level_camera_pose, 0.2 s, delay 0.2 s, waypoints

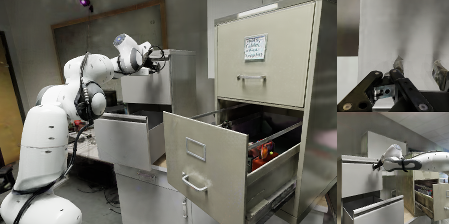R -83 43 1216, 39 47 79, -89 -4 46, 50. Camera 602, -1 24 97, 100 6 0
R479511554539547579411496546050

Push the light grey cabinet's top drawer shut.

R481511560541547578411501545050
